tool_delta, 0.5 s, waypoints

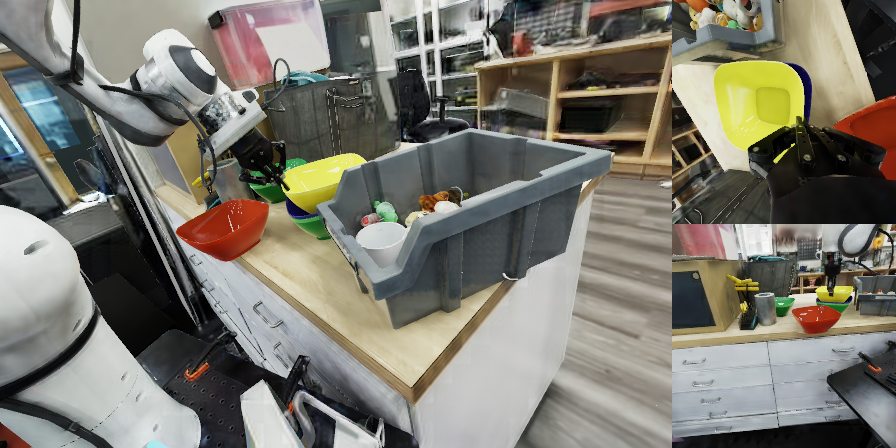R -172 224 660, 38 92 8, -90 39 -19, 3. Camera 357, -11 46 88, 97 22 0

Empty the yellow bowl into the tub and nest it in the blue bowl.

R502510526501500501498
